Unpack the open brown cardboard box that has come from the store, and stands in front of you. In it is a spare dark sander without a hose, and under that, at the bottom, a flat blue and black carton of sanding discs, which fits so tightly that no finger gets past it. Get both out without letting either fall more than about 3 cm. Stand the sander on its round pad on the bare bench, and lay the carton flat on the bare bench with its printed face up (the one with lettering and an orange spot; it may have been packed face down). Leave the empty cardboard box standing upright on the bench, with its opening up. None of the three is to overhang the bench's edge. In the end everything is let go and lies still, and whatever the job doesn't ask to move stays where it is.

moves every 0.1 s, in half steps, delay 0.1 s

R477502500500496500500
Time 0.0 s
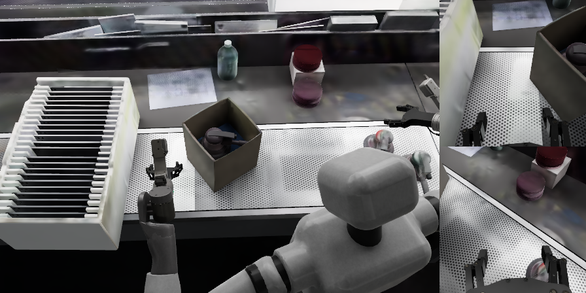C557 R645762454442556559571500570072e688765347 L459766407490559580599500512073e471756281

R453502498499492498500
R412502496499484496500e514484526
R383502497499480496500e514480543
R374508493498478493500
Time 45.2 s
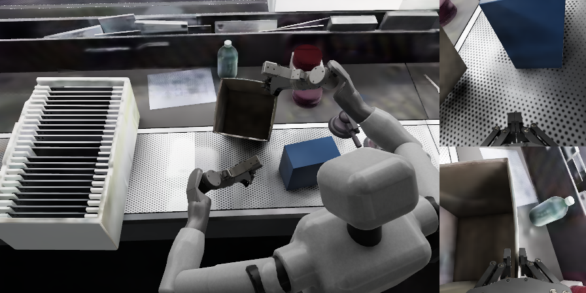C557 R540764490440564547525459588011e639751412 L536813426567560544537525411000e476768317

R514548520454534517490 L503500495490516506500
R520562518453532521490 L503500495491516504500
R525570515460528521490 L503500495493512502500
R523570506464520520490 L500498498495508503500
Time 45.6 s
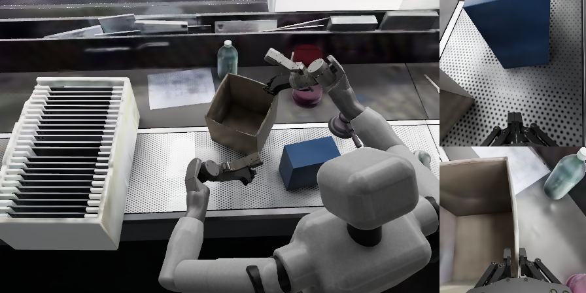C557 R543776494440570539549493587011e632754410 L537813425569564534527520406000e476766323

R519556499476512513490 L501500496495508503500
R514542495488508507490 L501500496495508503500e491480520
R502522492495504503490 L501502496498506501500e490482514
R498512493
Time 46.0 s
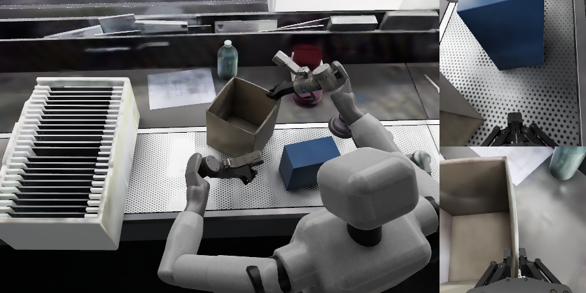C557 R546783495438570536555505584011e631758408 L537812424570566529522518404000e475764326

R498512493
R500512494
R500512494
R498512493
R500512494
R500512494
R500512494
R500512494
R500512494
R500512494
R500512494
R500512494498500500526
R500512494498500500526
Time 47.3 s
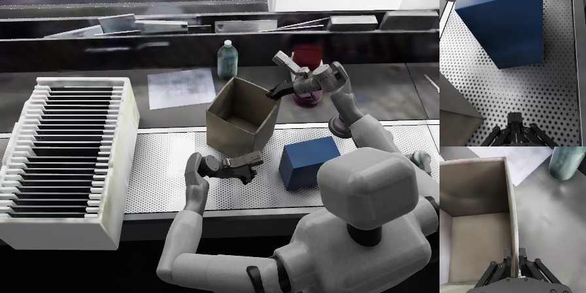C557 R546783494438570536555506583015e631758408 L537813424570566529522518404000e475764326

R499506496498498500520
R498494501
R501494504
R501496502
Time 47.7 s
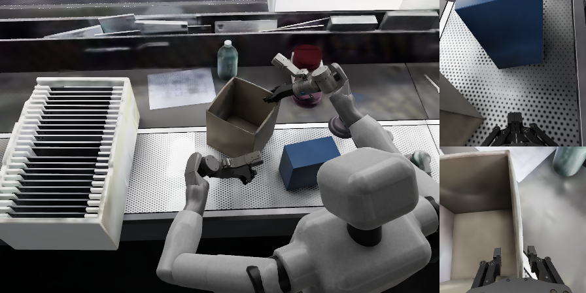C557 R546785493438571535554506584035e632760407 L537813424570566529522518404000e475764326

hold
R504484499506502510500
R507470496512502519500
R515456491521502532500
R517442490527504542500
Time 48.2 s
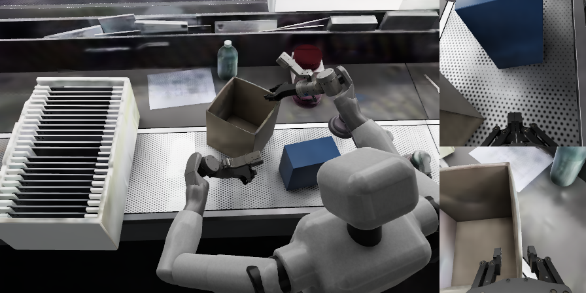C557 R547777493429557542554506584035e637764403 L537813424570566529522518404000e474763327

R572468460518486519464 L516500504e496490509
R620492433510468494464 L530502505e500492515
R646494436510464484478 L533504506
R641496432511464482500 L539504508
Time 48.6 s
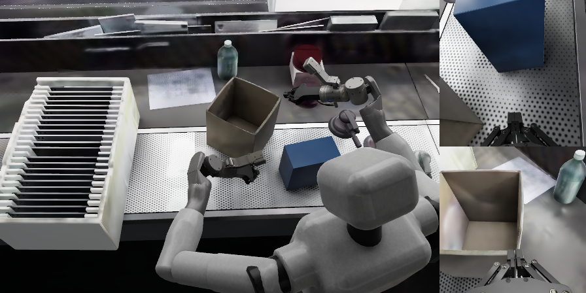C557 R563773483420549534540501592001e653768395 L540813425570566528522518404000e474763328

R638510434511466482500 L539502508
R636524433510464484500 L535502507
R632556436508466485500 L532500506
R626578441508470485500 L530500505
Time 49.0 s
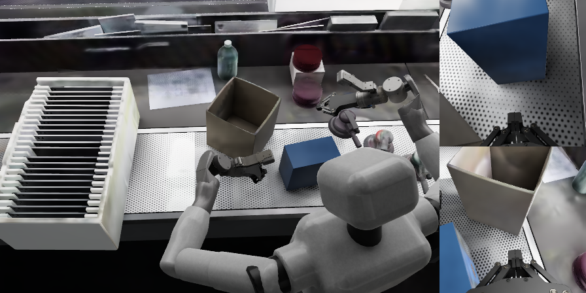C557 R593776467418556514509488599000e679757387 L548814426570566528522518404000e477764331

R620590440506470485500e571448454 L528500505
R620590440506470485500e563440464 L528502505
R603608437504474484500 L523502506
R577618433501476486500 L521500505
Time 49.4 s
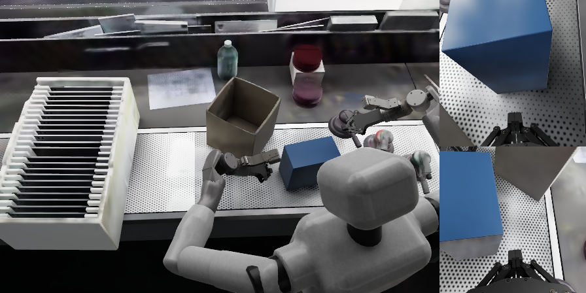C557 R616794455422563500485482597000e690750379 L553815427570566528522518404000e479765333

R522610444500486492500 L516500504
R476600457e500506492 L512502503
R463572466e498502501 L512502503
R476550473 L512502503
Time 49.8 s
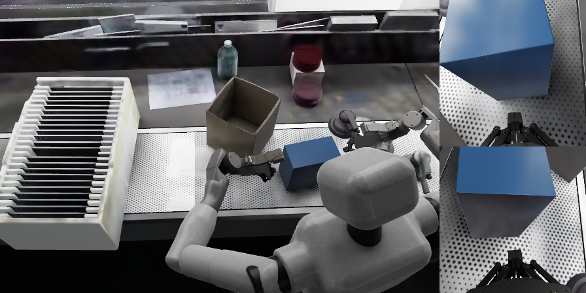C557 R616812447424565496479482596000e692751376 L555815428570566528522518404000e480766334

R486520490 L508502502
R491508494
hold
hold
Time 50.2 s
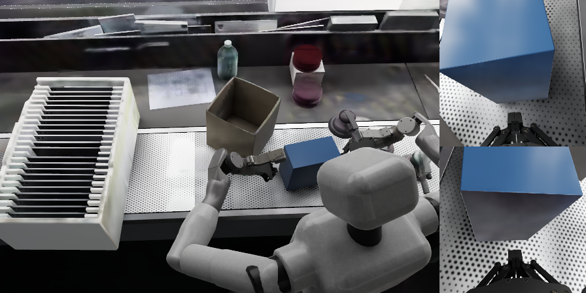C557 R614817445425566495479483596000e691752376 L556815428570566528522518404000e481766335

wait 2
R487500495500498500500 L513498505
R476498490500496498500 L526496511498500500500
R462496488 L536494511
R455496489 L541496510
R464498487e500494508 L535498507
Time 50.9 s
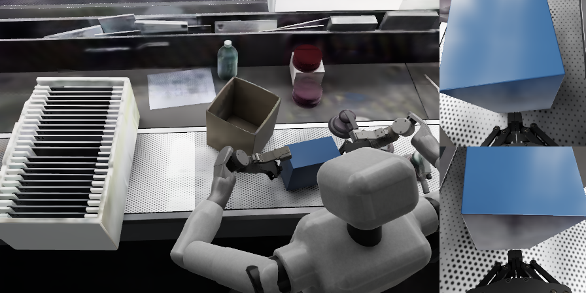C557 R607817443425566494477483596000e690752377 L563814430570566528522517404000e484767337

R473500485e504488507 L528498505
R477494484 L526494502
R478490482 L527488501
R480470482502496507500 L525466498507502498500
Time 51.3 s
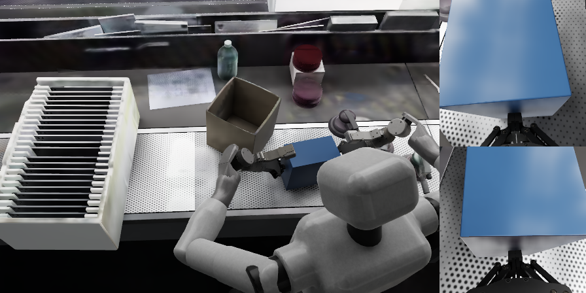C557 R606817443427568496479482596000e692749377 L564815431568568529524517404000e485767339

R479448484510496509500 L526446496513504499500
R477438492528494513500 L526434496531506502500
R476442496540492514500 L524432502545504503500
R478466490544492515500 L526454496548506504500
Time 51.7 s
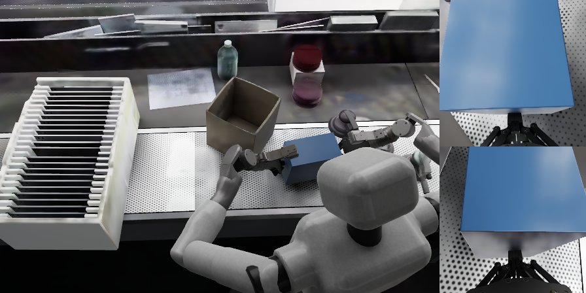C557 R605808444424564508479464591000e696744374 L562808433563565542524535410000e482767335

R478484490546492516500 L526470494550508506500
R479494486546492516500 L527482490550506506500
R478490488545492518500 L527484490550506506500
R478490488541492517500 L528488488546508507500
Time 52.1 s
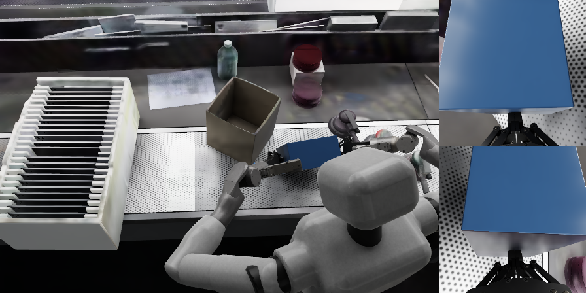C557 R604807446419552527480432571000e699741368 L561806435556551565519568429000e479769326

R478492490541494517500 L528488488542508506500
R479490493539494518500 L530488489540506504500
R481492493535496517500 L532488487540508504500
R481492493535496517500 L532490487536508503500
